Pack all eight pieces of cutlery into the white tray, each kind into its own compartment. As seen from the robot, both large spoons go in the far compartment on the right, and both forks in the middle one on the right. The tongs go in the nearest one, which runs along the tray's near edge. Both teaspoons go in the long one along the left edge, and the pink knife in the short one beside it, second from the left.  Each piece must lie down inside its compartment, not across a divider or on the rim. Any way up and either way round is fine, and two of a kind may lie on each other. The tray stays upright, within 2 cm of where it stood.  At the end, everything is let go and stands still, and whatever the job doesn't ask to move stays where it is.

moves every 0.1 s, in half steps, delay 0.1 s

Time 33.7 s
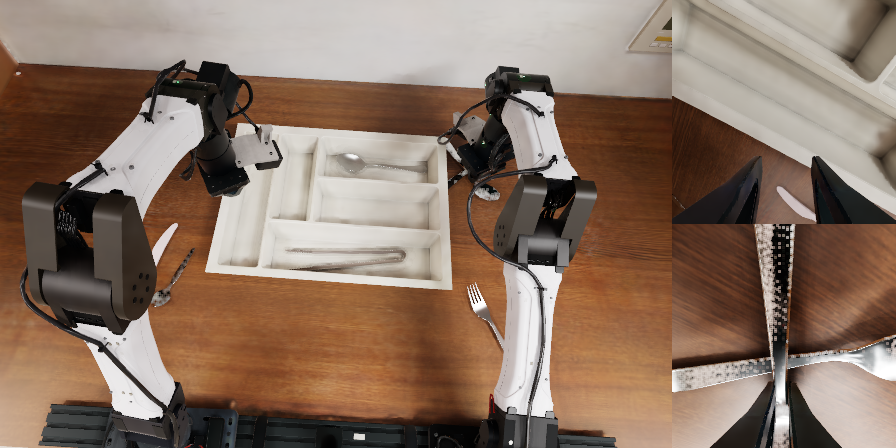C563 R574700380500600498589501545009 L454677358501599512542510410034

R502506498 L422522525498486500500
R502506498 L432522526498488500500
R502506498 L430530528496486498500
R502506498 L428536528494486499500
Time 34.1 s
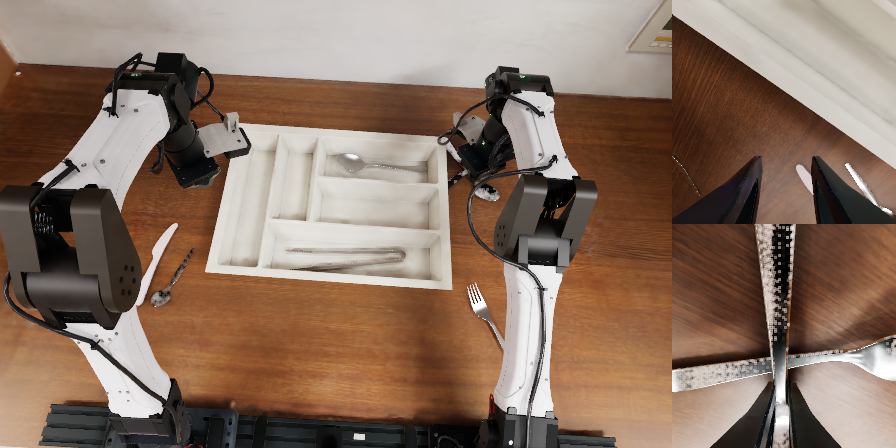C563 R574700380500600499589501545009 L442675362500599515550513414034

R502508498 L440538523494488499500
R504496498 L438536522494488497500
R506486497 L434536526494488497500
R506486499 L446536521494490497500
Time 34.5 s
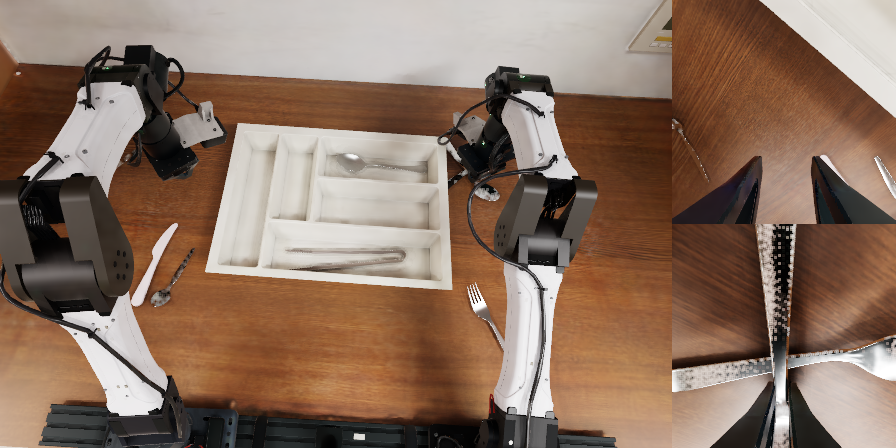C563 R574700380500600499589501545009 L431675367499598517556515419034

R508460503506500497491 L441540515492488497500
R513432507512500497491 L439538517492488495500
R513408507516500497491 L428538522492484495500
R513382507520500498491 L424542521492484495500
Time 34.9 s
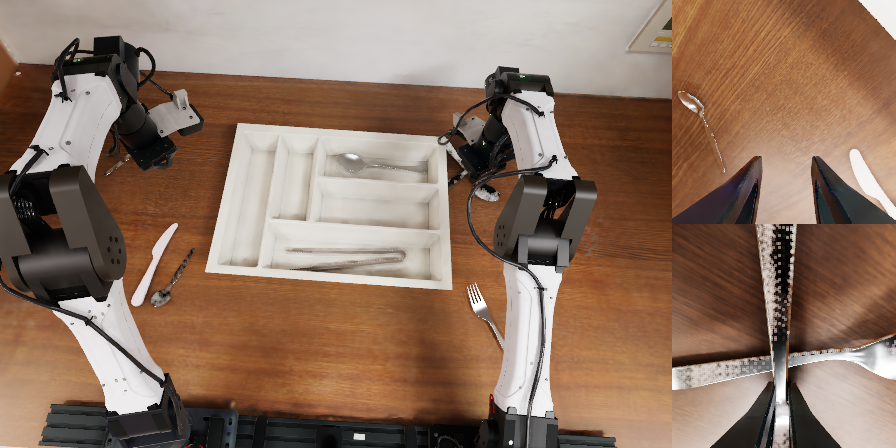C563 R575700379500600497589501545009 L421675372499598519562516423034

R511386511522502498491 L429544520494486495500
R507400513520502498491 L435546518494486495500
R505424510516500499491 L441548515492488495500
R505440510512500499491 L443552515491488493500
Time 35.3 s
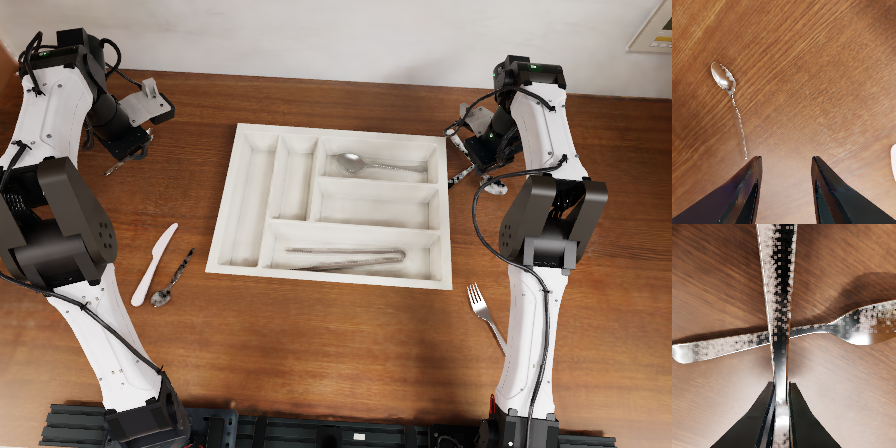C563 R576693379500600501589500545009 L409675377498598522569517430034

R505440508512500499491 L447556513491488493500
R505440512514500499491 L451556510491488493500
R505446512514502499491 L457556508491490493500
R503454510512502499491 L460556507491490493500
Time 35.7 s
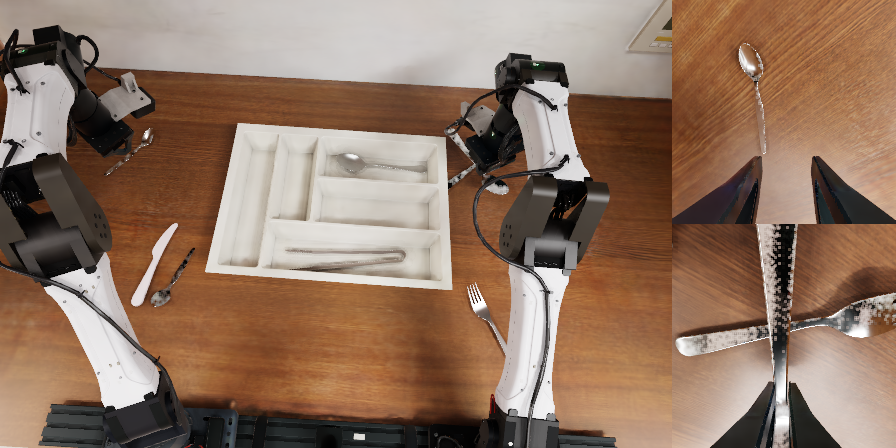C563 R576690379500600501589499545009 L400677380498597523573517434034

R503470508508500499491 L472554502491492493500
R500494504 L476554500489492493500
R500506500 L478554500489492493500
R500508500 L478554500492492495500
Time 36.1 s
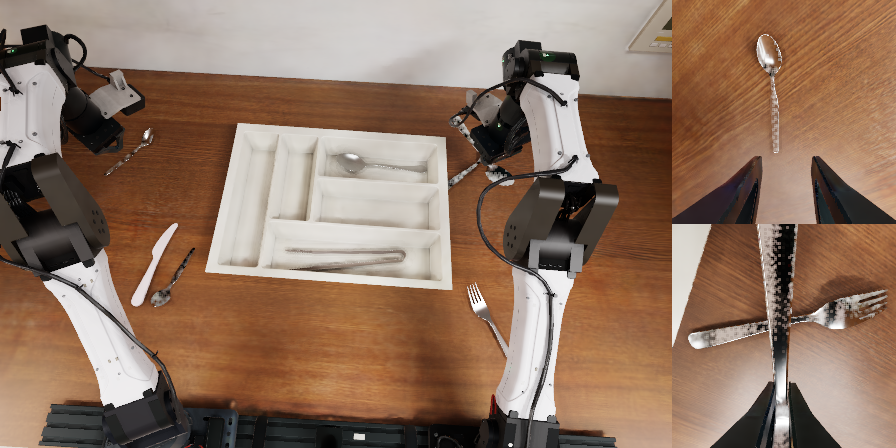C563 R576684380501600506589496545009 L396678383498597523575517436034

R500508500 L480556496490492495500
R500508500 L480554496490492495500
R500508500 L480556498491492493500
R500508500 L480556496489492493500
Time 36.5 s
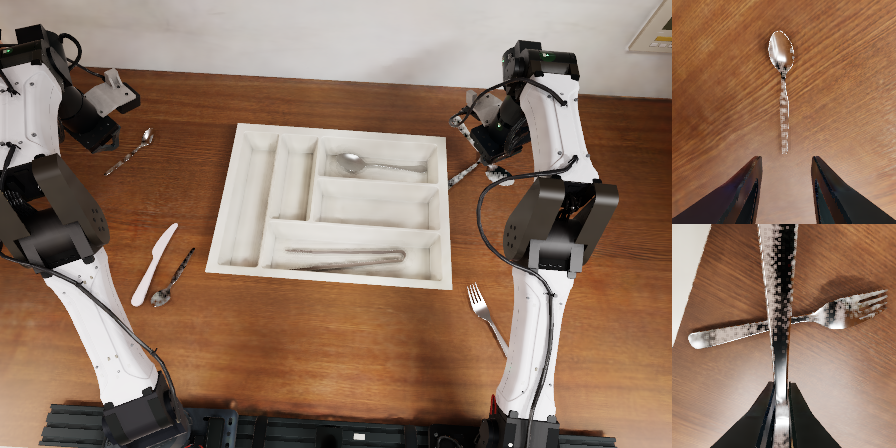C563 R576684380501600506589496545009 L393679384498597524576517437034

R500508500 L480556496489492493500
R500508500 L483554493489492493500
R500508500 L491552491489494493500
R500506500 L495550490489494493500
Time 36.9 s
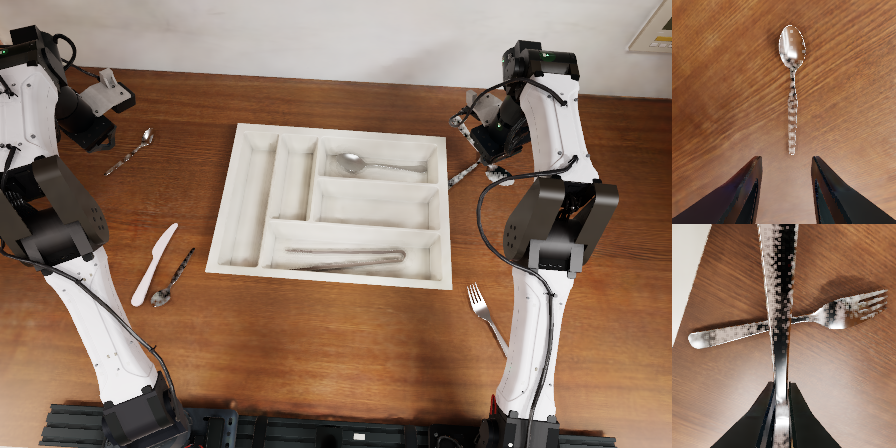C563 R576684380501600506589496545009 L391680385498597524577517439034

R500506498 L495550490490494495500
R500506498 L495550490490494495500
R500506498 L495550488490494495500
R500506498 L495544490490496495500
R500506498 L497528492494496497500
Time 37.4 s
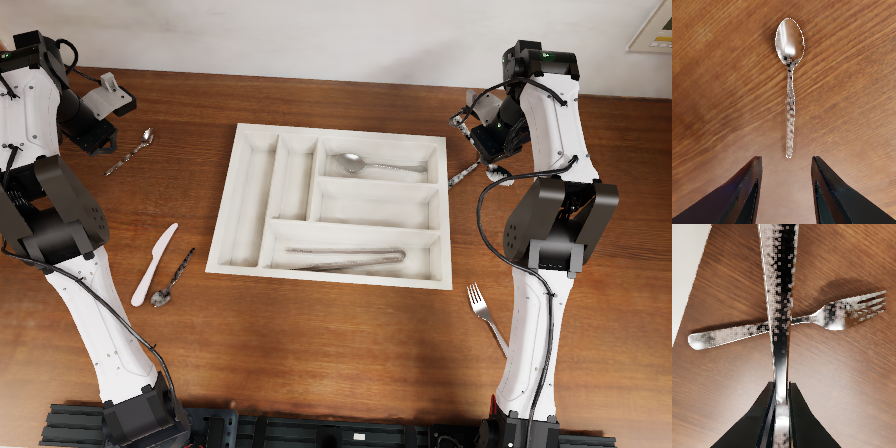C563 R576684380501600507589496545009 L391684384499598522578514439034

R500506498 L500512496
R500506498 L500498500
R500506498
R500506498
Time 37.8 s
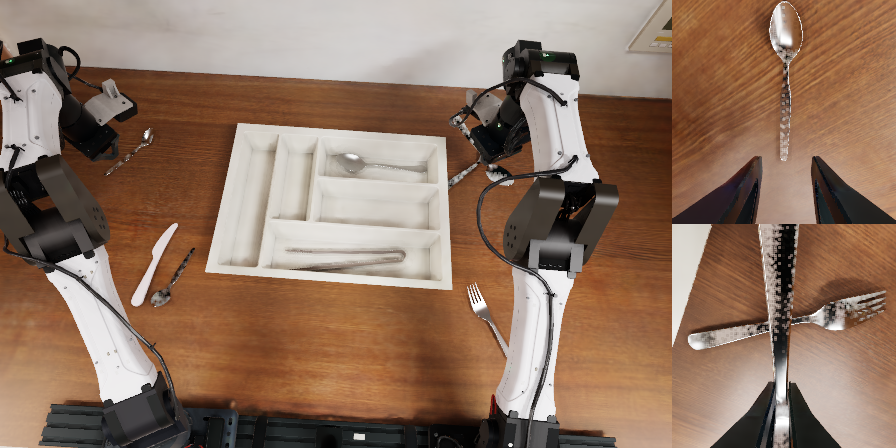C563 R576684380501600507589496545009 L390687384500598519579512440034

R500506498
R500506498
R500506498
R500506498
R500504498
R500504498
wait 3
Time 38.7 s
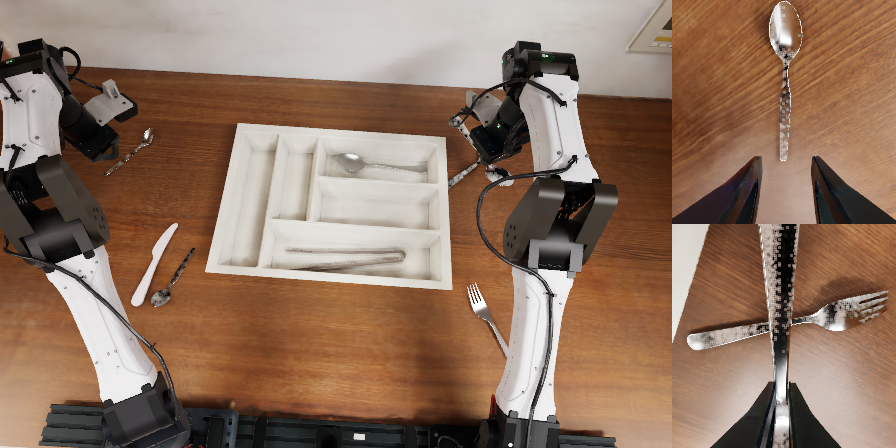C563 R576685380501600506589497545009 L390687383500598519579512440034

hold
L500496500
L500496500
L500494500
L500492502
L500492502
L500492502
R484482501502488498491 L490506501498500500500
R466468501504474498491 L480518500496502500500
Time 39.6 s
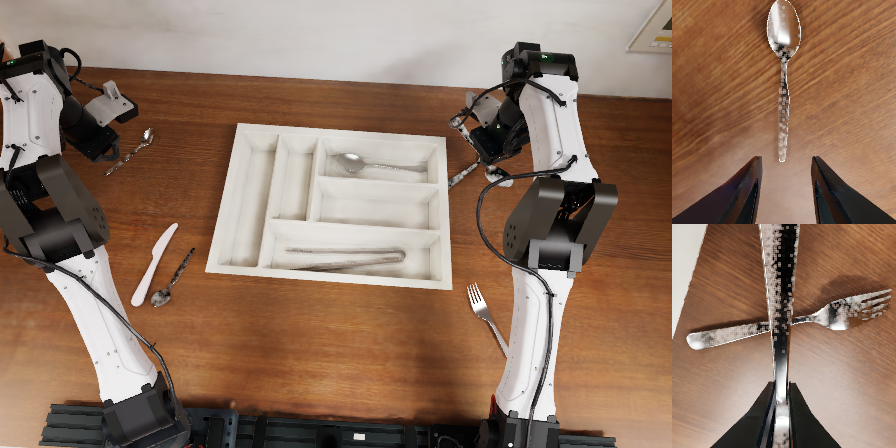C563 R576685380501600506589497545009 L390688383500598519579511440034

R446456503508462495491 L474538502494502501500
R426444508512452495491 L474570502490502501500
R410440506512446495491 L486590495484502497500
R408434506514446495491 L493586493482504498500
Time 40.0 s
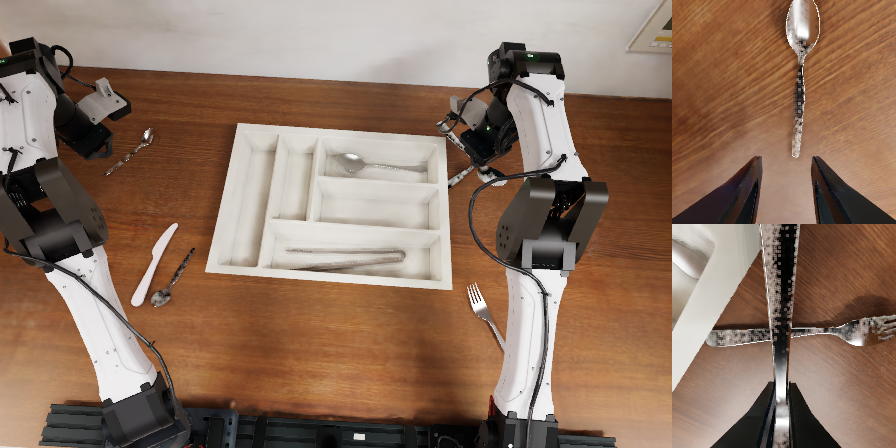C563 R570685380501600505580496560009 L387688384499598520580512441034

R412432506514446495491 L494566497488504501500
R414432505516446497491 L494552499492502503500
R415432511520446496491 L495548494492502503500
R413436512520448496491 L497552490490502501500
